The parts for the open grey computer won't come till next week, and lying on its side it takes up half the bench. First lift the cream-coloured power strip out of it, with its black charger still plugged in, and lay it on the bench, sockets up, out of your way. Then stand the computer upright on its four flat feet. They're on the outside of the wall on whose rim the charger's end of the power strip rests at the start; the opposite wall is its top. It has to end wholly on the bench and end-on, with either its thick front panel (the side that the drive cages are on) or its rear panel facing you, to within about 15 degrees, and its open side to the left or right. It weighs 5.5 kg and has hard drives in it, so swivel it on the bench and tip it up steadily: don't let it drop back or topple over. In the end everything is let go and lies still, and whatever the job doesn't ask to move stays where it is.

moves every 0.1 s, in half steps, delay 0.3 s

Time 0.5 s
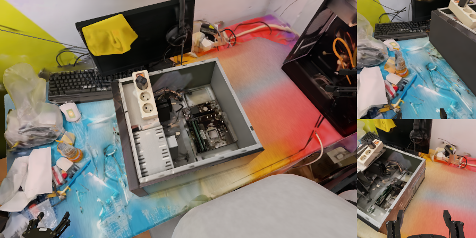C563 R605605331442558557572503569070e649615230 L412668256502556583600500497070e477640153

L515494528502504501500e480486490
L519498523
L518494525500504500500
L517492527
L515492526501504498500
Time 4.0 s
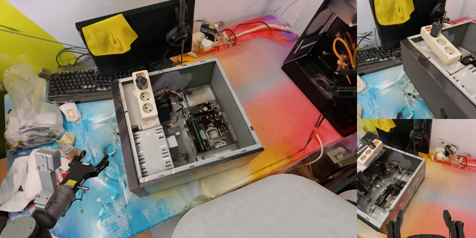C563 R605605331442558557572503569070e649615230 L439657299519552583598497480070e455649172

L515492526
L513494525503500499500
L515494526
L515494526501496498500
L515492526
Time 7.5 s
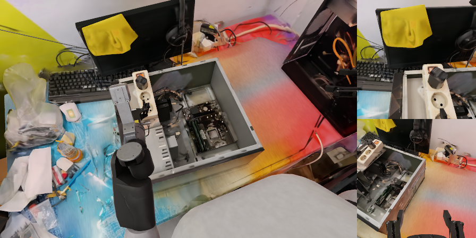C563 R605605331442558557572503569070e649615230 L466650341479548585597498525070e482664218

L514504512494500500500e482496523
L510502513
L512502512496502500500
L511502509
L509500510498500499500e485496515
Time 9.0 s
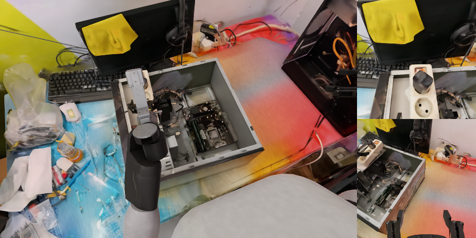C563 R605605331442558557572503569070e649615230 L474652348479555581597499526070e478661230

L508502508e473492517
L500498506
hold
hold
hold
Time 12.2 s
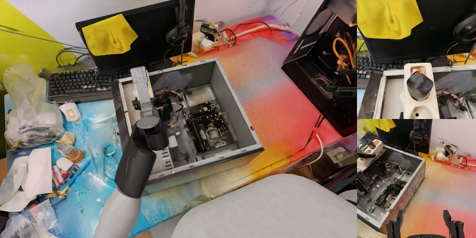C563 R605605331442558557572503569070e649615230 L473661356479557579597500526060e459654236

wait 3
L500488500
L498476499500502500490
L497466501
L496460500502506501490
L494460498500512500490
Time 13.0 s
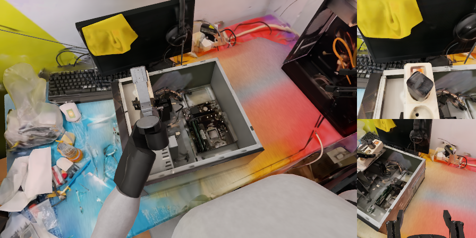C563 R605605331442558557572503569070e649615230 L473660355479558579597500525060e458654237

L488462497500512500490
L482462497502510501490e455478503
L485464494500512500490e447472502
L483462495501512503490
L484464496502512501490
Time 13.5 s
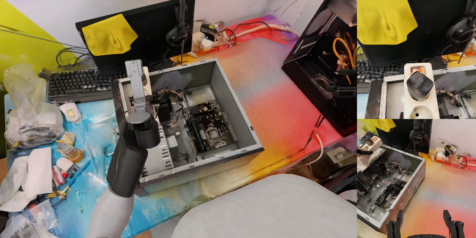C563 R605605331442558557572503569070e649615230 L473654354486560579599500517060e455652238

L486470497500510500490
L487478499e462472502
L495486502e469478502
L493490501
L499494502
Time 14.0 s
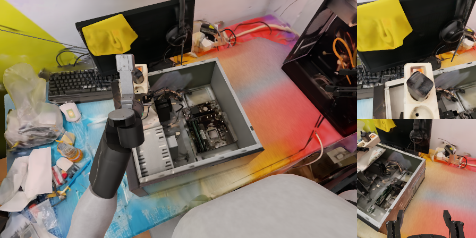C563 R605605331442558557572503569070e649615230 L471648353495561579600499507060e446647237

L499494502
L497494501
L497494501
L500496500
hold
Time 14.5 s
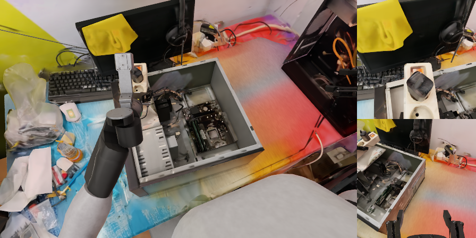C563 R605605331442558557572503569070e649615230 L470647353495561579600500507060e443644238

hold
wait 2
L489500495
L479500489500502500490
L471502486497504501490e451472478
L470504483e445464477
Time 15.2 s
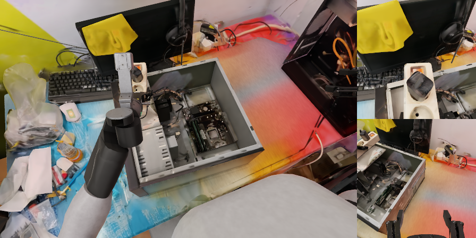C563 R605605331442558557572503569070e649615230 L470646353495560580600500507060e442644237

L467498486498502504490
L472500484499504502490
L474500485
L469502485497502501490e461466475
L472502484496504500490e456460475
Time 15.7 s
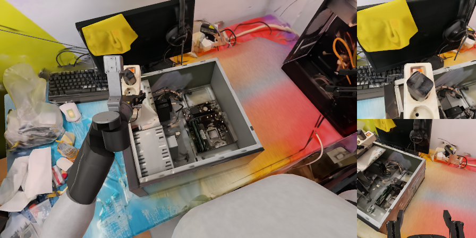C563 R605605331442558557572503569070e649615230 L464646349497561579600500504060e433639233

L467498484
L469498485500502500490
L473502487498504499490
L469502485e472468473
L469502485e472466473
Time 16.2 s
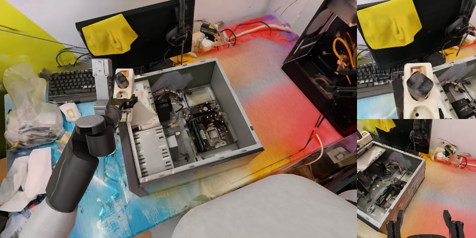C563 R605605331442558557572503569070e649615230 L457646346499562578600500501060e425632227

L467500484499502502490
L472502484497504501490
L469500485
L469498487497502501490
L469500485e481470473
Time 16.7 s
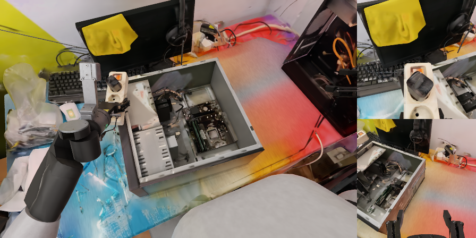C563 R605605331442558557572503569070e649615230 L451646342502563577600500498060e420626220

L467500484497502501490e481468473
L468502483
L470504483497502501490
L471506481
L471504481498502499490
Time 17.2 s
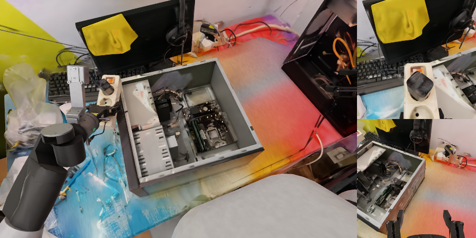C563 R605605331442558557572503569070e649615230 L445646339504564576600500495060e416621214

L472508480
L474510479497502501490
L477512477
L479510478
L480514475
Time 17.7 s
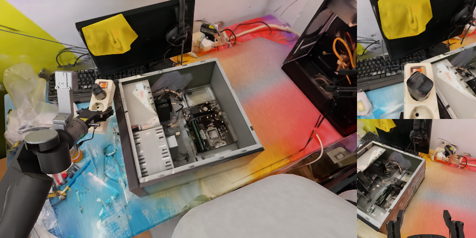C563 R605605331442558557572503569070e649615230 L439647334506565576600500492060e414617208

L485514474498502499490
L485516474
L484516476497500501490
L487518473
L492520473496500500490
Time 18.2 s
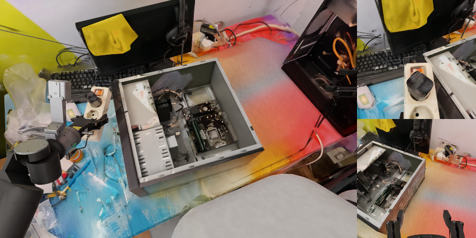C563 R605605331442558557572503569070e649615230 L435650329507566575600500490060e413613201

L492522473
L493520475
L494520474
L492522473496502498490
L492522473
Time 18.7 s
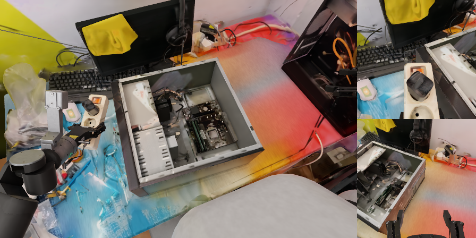C563 R605605331442558557572503569070e649615230 L433653323507567574600500490060e413609195

L489520474
L492522473
L493522471496500500490
L493522471
L492520473
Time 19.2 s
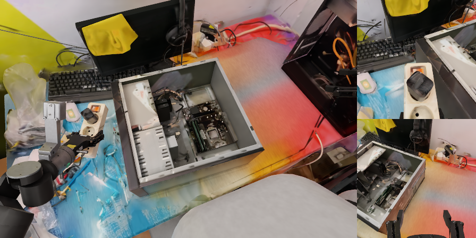C563 R605605331442558557572503569070e649615230 L431657317508568573599500489060e413605189

L492522473497500501490
L493522471
L494520472496500500490
L492522473
L491520475
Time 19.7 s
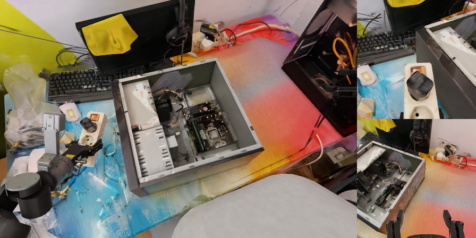C563 R605605331442558557572503569070e649615230 L430662311508569572599500489060e413600185

L493520471498502499490
L493522471496502500490
L490522472
L494520474
L493520471
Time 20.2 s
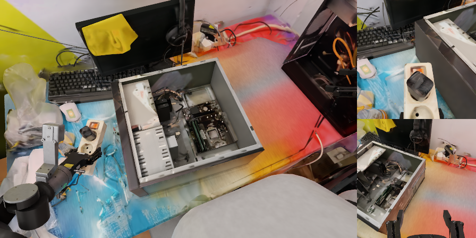C563 R605605331442558557572503569070e649615230 L429666305509570571599500487060e414594181

L493522471496500500490
L493522471
L494520474
L493520471
L493522471496500498490
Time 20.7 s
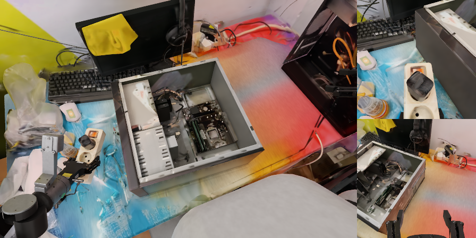C563 R605605331442558557572503569070e649615230 L427670299509571570599501487060e415590179

L493522471
L489522474
L490522472497500501490
L490522472
L492522473
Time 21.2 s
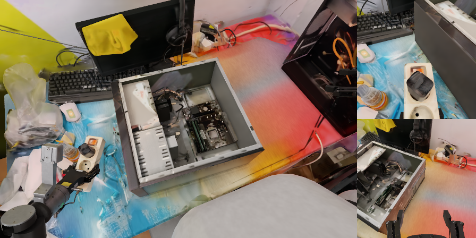C563 R605605331442558557572503569070e649615230 L427674293510572569599500486060e416586177

L492524473496500500490
L492524473
L491522475
L492522473
L493524471
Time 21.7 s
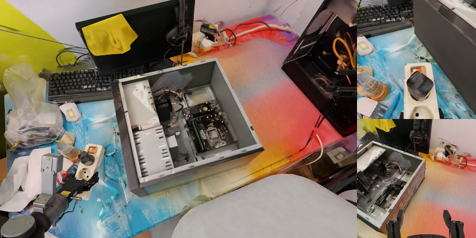C563 R605605331442558557572503569070e649615230 L425679287510573568599500485060e417583177

L492526473
L492526473
L492524473
L491526475
L493528475
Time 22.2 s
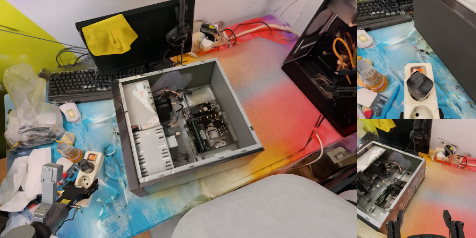C563 R605605331442558557572503569070e649615230 L424684282510573568599500485060e417582176

L495528476
L496528479
L495526481
L496526483
L498524484
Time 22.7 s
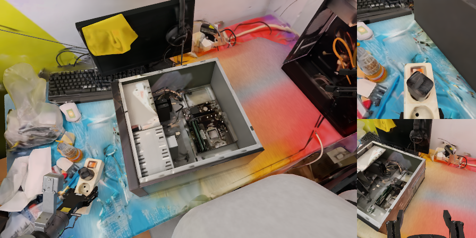C563 R605605331442558557572503569070e649615230 L423689277510573568599500485060e417582177

L497522486
L497520486498500499490
L496518488
L498516490
L499516493
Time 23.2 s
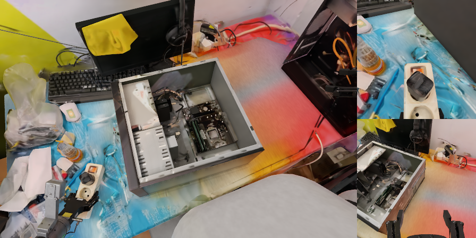C563 R605605331442558557572503569070e649615230 L423694274510573567599500485060e416584177

L500516494
L500514496
L498514495
L498512495
L499512493
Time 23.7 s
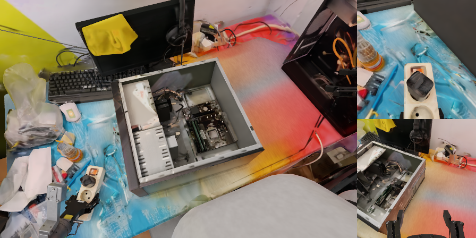C563 R605605331442558557572503569070e649615230 L423697273510573567599500485060e416586178

L500512496
L498514495
L498512495
L498512495
L498512495
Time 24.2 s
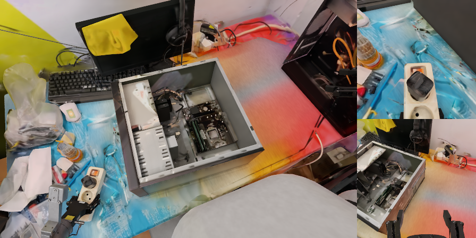C563 R605605331442558557572503569070e649615230 L423700272510573567599500485060e416587178

L500512496
L498512495
L500510496
L500508496
L500504496
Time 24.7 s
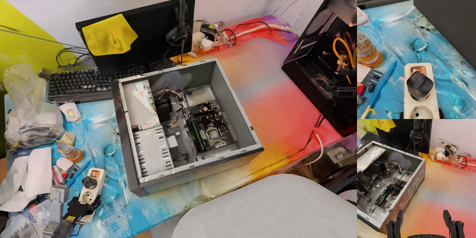C563 R605605331442558557572503569070e649615230 L422702272510573567599500485060e416589178

L497504497
L497504497
L497502497
L501502498
hold
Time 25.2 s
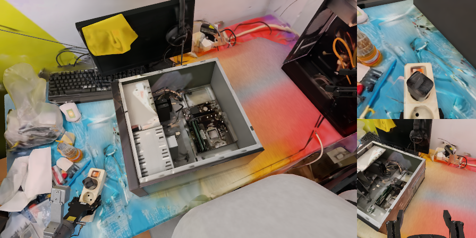C563 R605605331442558557572503569070e649615230 L422703271510573567599500485060e415589178

hold
L501500498498500499514
L501500498498500499511
L500500500500500500510
hold
hold
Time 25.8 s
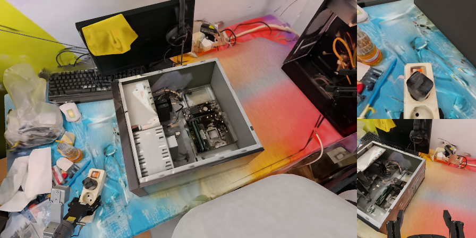C563 R605605331442558557572503569070e649615230 L423703271510574567599500485064e415589178

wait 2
R493508506504496500500 L498490495
R485516511511490500500 L499480493
R482520512513488499500 L499472491
R482520512512488498500e498486478 L500472494
R485516511509490499500e501476477 L499476493
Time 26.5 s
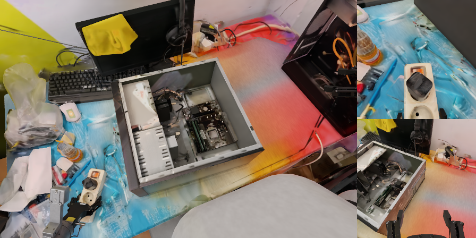C563 R604605332441557557570501571070e649615230 L422702271510574567599500485070e416588178

R488524508507492499500 L502474496500498500500
R485522511509490499500 L501472498501496498500
R484522513512488498500 L502470501502496496500
R483520515513488499500e500494496 L502470501502496496500
R485516511511492500500e502488494 L502474501
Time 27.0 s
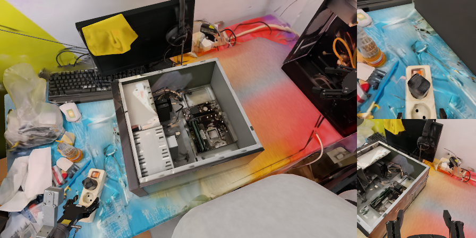C563 R600610335435551557562493578070e648614227 L422695269509574567599500487070e417582177

R487522510507492499500 L503474503501496498500
R485522511509490499500 L502472505502492496500
R482522512511488500500 L504470506502492494500
R481520514513488501500 L504470506502492496500
R484516513511490500500 L502474505502494496500
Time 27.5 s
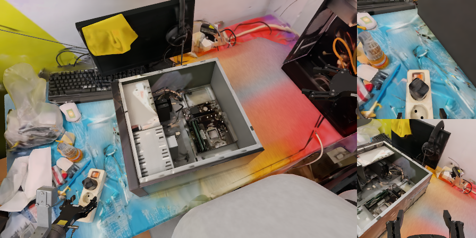C563 R596614338431546555555483582070e648614227 L423689269509573568600497491070e419576176

R484516513509490499500e507490509 L505474509502494496500
R484516513512488498500e508488512 L505474509502494494500
R482522512510488498500 L508472512502494494500
R483522515512490498500 L506472511502492494500
R484518513511490500500 L506474511503494497500
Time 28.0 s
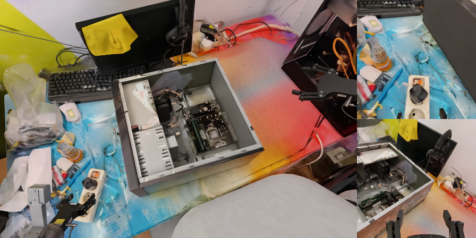C563 R591618341425540553546474585070e649615229 L423683270507572569600492498070e420572174

R485518511509490499500 L508478512502498496500
R484518513512490498500 L512478514502502494500
R481518514513488499500 L513476516504502495500
R481518514511488500500 L513478516502502496500
R484516513509490499500 L514480514
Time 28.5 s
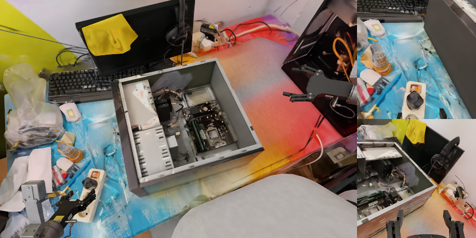C563 R587623344421537549537465586070e650614233 L425677273507571570599488502070e422569173

R484516513511490500500 L513480516503506497500
R483516515512488498500 L517484518503508497500
R483518515512488498500 L517486518502510496500
R481518516513488499500 L520484519502512496500
R484518513511490500500 L514486519503508497500
